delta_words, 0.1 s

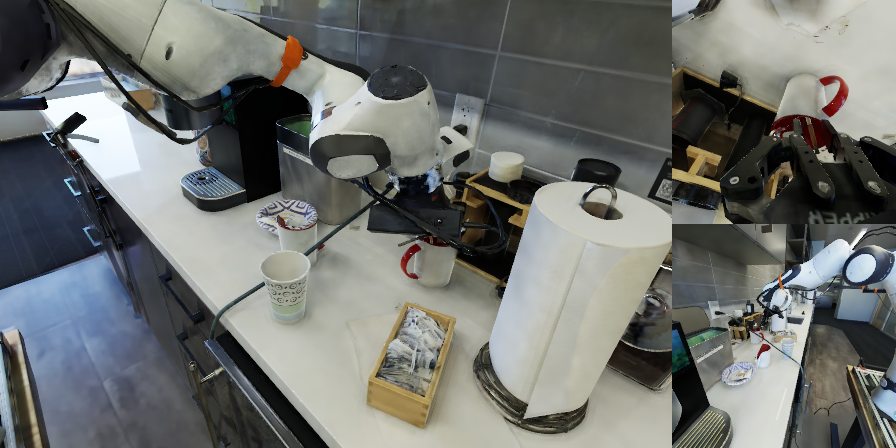R 180 418 619, 31 88 35, -91 17 39, 30. Camera 555, 0 54 84, 100 -1 0

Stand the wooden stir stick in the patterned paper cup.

R close 30
